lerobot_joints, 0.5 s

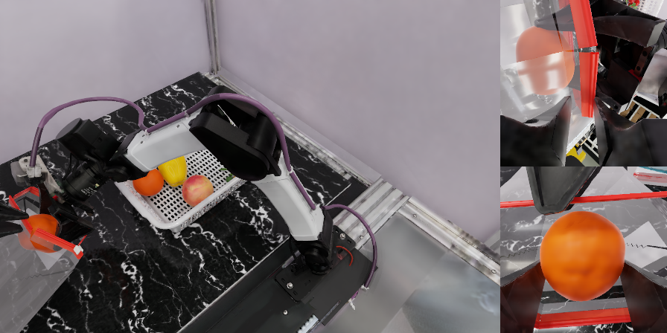R joints 34 119 83 7 -53 -23, 368 98 132, -1 95 -30, 100 1 -1, 77. L joints -8 114 107 -71 46 -19, 363 125 206, 5 -74 -67, 7 -66 74, 25. Camera -126 2 698, 48 -42 -77, -66 -75 0
{"right_j1.pos": 34.0, "right_j2.pos": 119.3, "right_j3.pos": 83.3, "right_j4.pos": 6.6, "right_j5.pos": -53.0, "right_j6.pos": -23.0, "right_grip.pos": 87, "left_j1.pos": -8.3, "left_j2.pos": 113.7, "left_j3.pos": 107.5, "left_j4.pos": -71.1, "left_j5.pos": 46.5, "left_j6.pos": -18.7, "left_grip.pos": 28}

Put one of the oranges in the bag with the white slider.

{"right_j1.pos": 34.3, "right_j2.pos": 119.3, "right_j3.pos": 82.7, "right_j4.pos": 8.0, "right_j5.pos": -53.0, "right_j6.pos": -22.6, "right_grip.pos": 68, "left_j1.pos": -8.3, "left_j2.pos": 113.7, "left_j3.pos": 107.5, "left_j4.pos": -71.1, "left_j5.pos": 46.5, "left_j6.pos": -18.7, "left_grip.pos": 0}
